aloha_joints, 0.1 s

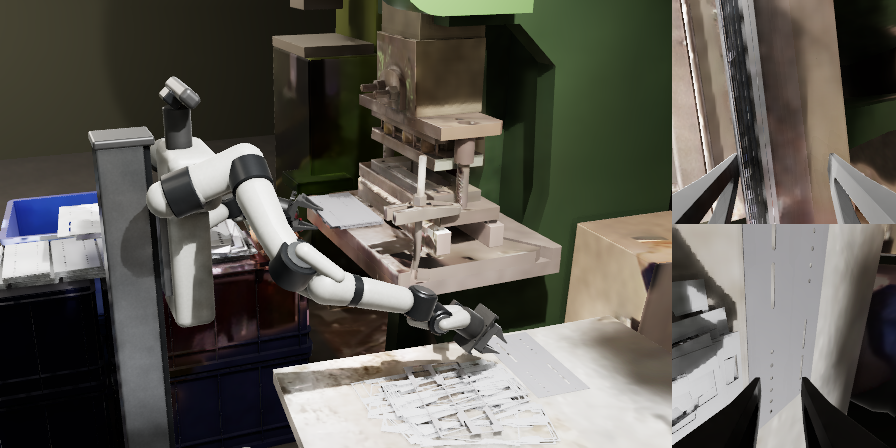R joints -20 53 -23 -78 -32 -1 -20, 584 -419 70, 77 0 -64, 64 -1 77, 25. L joints 33 25 41 -129 -43 -46 -33, 424 289 159, 87 -41 -28, -25 12 -96, 57. Camera -335 -1691 915, 36 87 -34, 92 -38 0
[0.578, 0.431, 0.713, -2.247, -0.753, -0.799, -0.579, 0.63, -0.355, 0.924, -0.409, -1.359, -0.560, -0.021, -0.350, 0.28]

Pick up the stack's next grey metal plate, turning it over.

[0.623, 0.442, 0.751, -2.258, -0.725, -0.834, -0.581, 0.62, -0.355, 0.924, -0.409, -1.359, -0.560, -0.021, -0.350, 0.29]
